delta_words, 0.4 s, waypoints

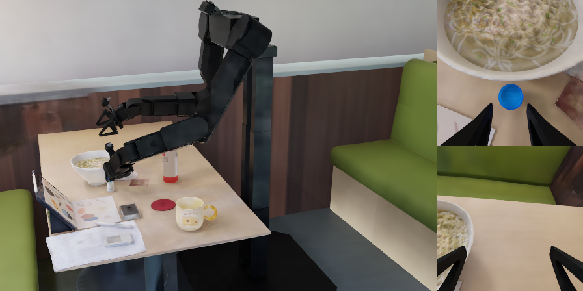R -509 702 2132, -84 52 -18, -30 -16 94, 99. L -414 817 1866, -43 74 51, 76 0 65, 40. Base. Camera 879, 0 34 94, 100 0 0

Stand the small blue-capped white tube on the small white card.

L left 15 down 22 away 17 tipaway 0 open 1 B500500500
